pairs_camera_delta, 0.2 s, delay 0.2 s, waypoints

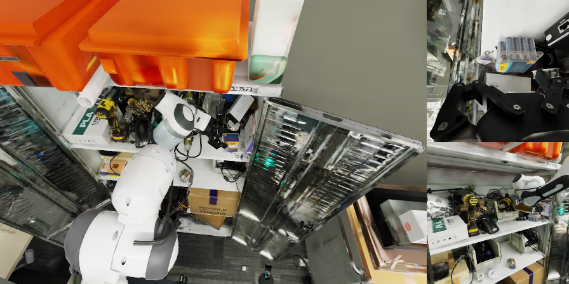R 53 -15 935, 69 40 60, -8 -78 62, 88. Camera 1122, 0 -62 -79

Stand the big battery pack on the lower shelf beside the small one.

position x=+12 y=-12 z=+8 rotation rx=+0.1 ry=+1.1 rz=+0.6 grip=+1
